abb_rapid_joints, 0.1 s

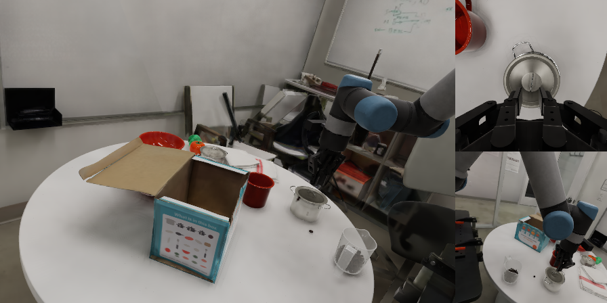R joints -222 -52 106 -144 -90 -25, 531 -292 130, 0 0 -100, -28 -96 0, 24. Camera 237 520 506, 57 -71 -40, -70 -68 22
MoveAbsJ [-221.6,-52.1,106.3,-144.2,-90.0,-25.2], vmax, fine, tool0;
g_MoveTo 23.6;

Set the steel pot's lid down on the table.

MoveAbsJ [-221.6,-51.5,106.1,-144.7,-90.2,-23.3], vmax, fine, tool0;
g_MoveTo 23.7;
